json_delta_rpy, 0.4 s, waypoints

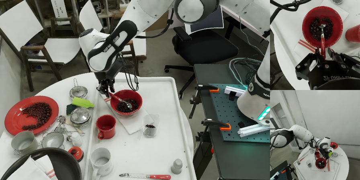R 620 -168 87, -22 9 -97, 38 93 0, 36. Camera 461 573 875, 3 -70 -71, -100 -5 0

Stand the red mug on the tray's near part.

{"arm": {"position": {"x": 0.5, "y": 15.6, "z": 50.2}, "rotation": {"roll": 0.9, "pitch": -1.2, "yaw": 5.3}}}
